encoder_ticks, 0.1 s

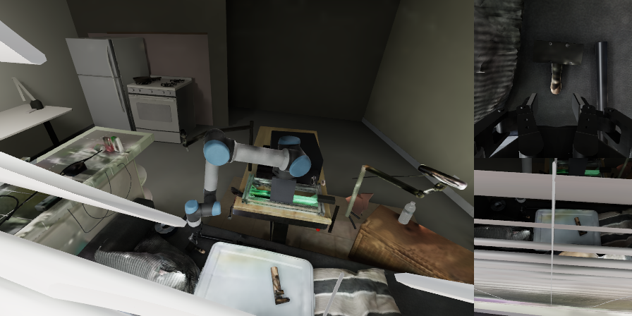R joints -249 -14 97 -172 -93 27, 312 -478 -176, -5 0 -100, -99 12 5, 44. Camera 1152 -27 990, -82 -20 -53, -23 97 0
-790,1884,3155,94,992,2358,44

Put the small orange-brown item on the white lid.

-800,1982,3069,83,993,2360,44
